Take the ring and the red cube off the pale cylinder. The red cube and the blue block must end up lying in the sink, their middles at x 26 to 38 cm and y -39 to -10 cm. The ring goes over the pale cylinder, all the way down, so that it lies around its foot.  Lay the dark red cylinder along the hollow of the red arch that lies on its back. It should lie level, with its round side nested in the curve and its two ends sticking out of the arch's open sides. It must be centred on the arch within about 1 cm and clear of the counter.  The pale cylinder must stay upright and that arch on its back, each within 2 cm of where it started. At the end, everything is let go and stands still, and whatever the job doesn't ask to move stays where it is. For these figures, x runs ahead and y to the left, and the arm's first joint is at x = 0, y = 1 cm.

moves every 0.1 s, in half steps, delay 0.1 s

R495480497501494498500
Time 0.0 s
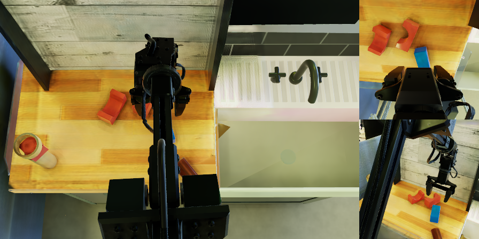C573 R493661304494599484400493493052

R494464490501490498500
R473444483504482497500
R446432477506476497500
R433444472508474498500
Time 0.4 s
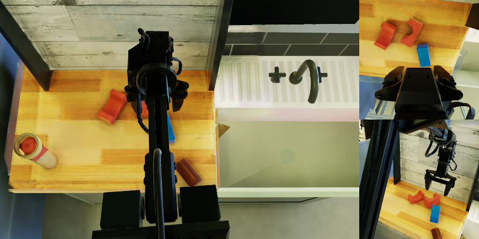C573 R491653304496599487401494487052

R428458469507476499500
R436468471504480497500
R438474472504480497500
R434478470505480498500
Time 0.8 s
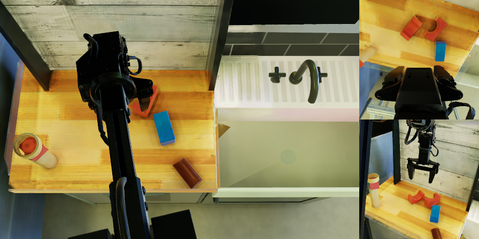C573 R476644299498600493405496469052

R437480470504482497500
R433484472505480498500
R429484475506478501500
R431484476508480502500
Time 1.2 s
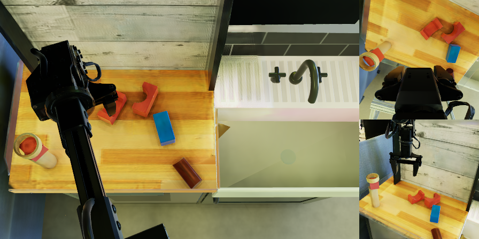C573 R464640294498600496410497457052

R429492472507480499500
R431498471505480498500
R437502474503482499500
R455502482503488499500
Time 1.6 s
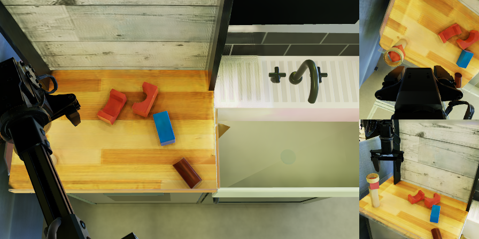C573 R451638288498600499416498446052

R469512485503492499500
R476520489501492498500
R481522489499494497500
R483522490501494498500
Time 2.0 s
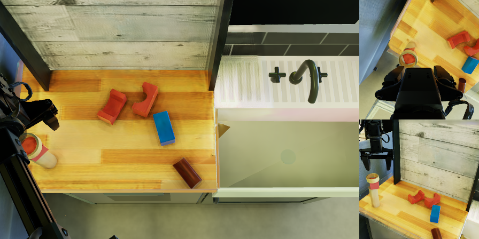C573 R446640286498600501419499441052

R487520490
R489516491499496497500
R490518492
R490520492499496497500
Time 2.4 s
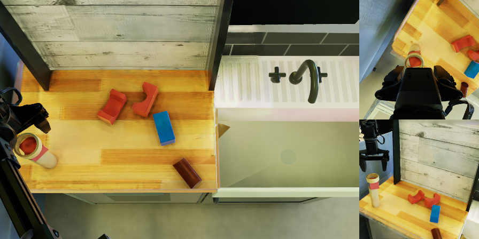C573 R443641285497600502421499438052

R492518493
R497514496
R502512497
R504510497
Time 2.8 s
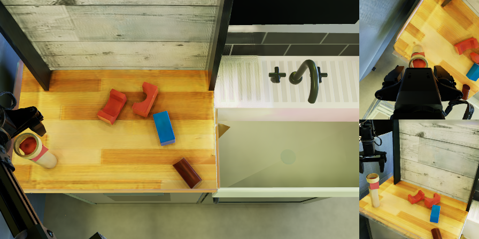C573 R441642285497600503422499437052

R503510499
R504508500
R505510498
R503508499
R503504499
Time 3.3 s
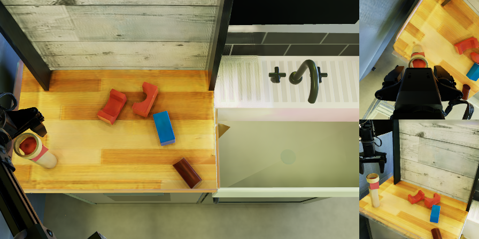C573 R441643284498600502422500437052

hold
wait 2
R498510499
R497522496
R500528496
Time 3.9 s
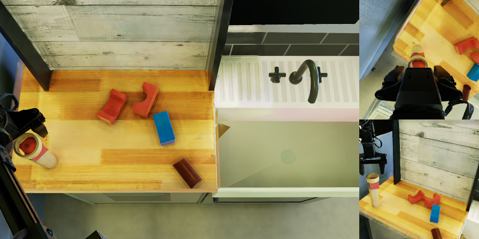C573 R441645285497600503422500438052

R502528497
R499526497
R499524497
R499514497500498500478
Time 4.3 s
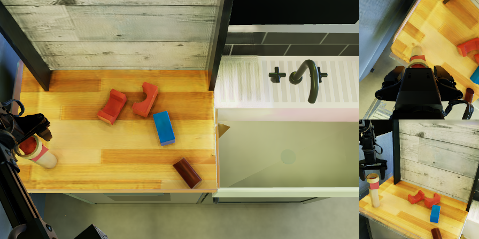C573 R441650284498600503422500438052

R501506498500498500478
R500500500500498500489
R499500497500500500491
R499500497500500500491
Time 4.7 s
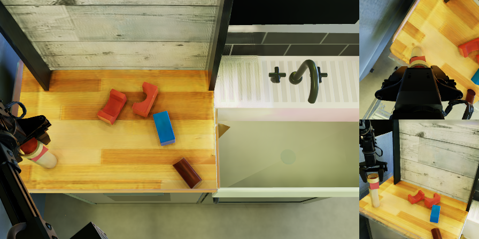C573 R442651284498600503422500438040

R500500500500498500491
R497480501
R496462503502500501490
R496458503
R498458503
R498470503
R499484502
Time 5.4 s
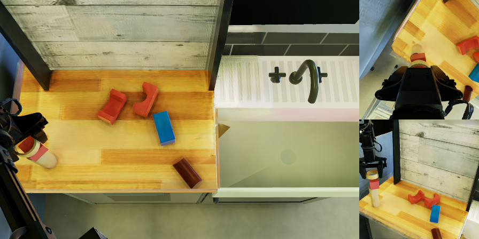C573 R442646284498600502422500437040

R500490500
R500490500
R500490500
R500492500
R500494500
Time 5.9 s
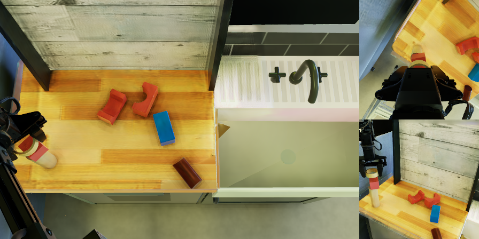C573 R442645284498600502422500437040

R499496502
hold
hold
hold
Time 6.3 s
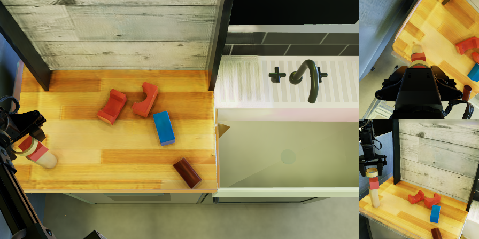C573 R442645284498600503422500437040

hold
R517494489
R537488479500496500490
R555500487499494502490
R568518501499494502490
R560524508501498503490
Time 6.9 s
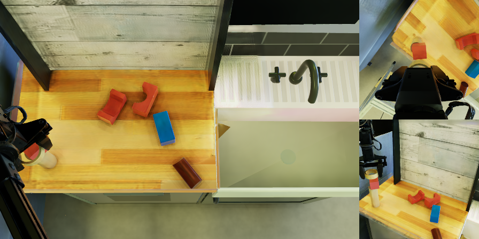C573 R447644280498600502427500431040

R549542515499502502490
R534560517499498502490
R532570516497498501490
R526558507494502499490
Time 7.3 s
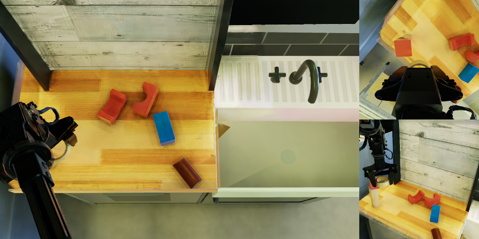C573 R454653283497600505432501427040

R521562507494500499490
R514570512497496501490
R514578508496498500490
R515558502
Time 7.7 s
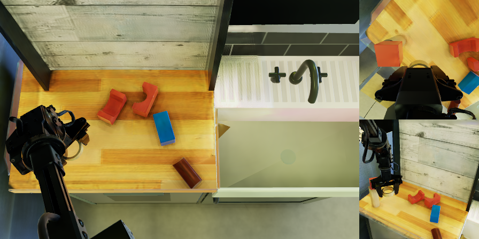C573 R456662285497600504435501424040

R511548501
R506544506497502501490
R506542506
R507538504499502502490
